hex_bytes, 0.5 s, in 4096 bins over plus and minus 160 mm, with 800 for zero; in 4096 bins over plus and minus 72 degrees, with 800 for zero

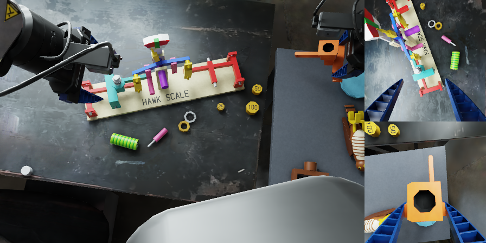R 353 766 373, -13 99 3, 22 0 98, 68. L -167 698 300, 41 91 5, -13 11 -98, 77. Camera 869, 0 96 29, 100 0 0

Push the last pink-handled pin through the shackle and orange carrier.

800800800800800800BC08BE930A9873F762C053F9
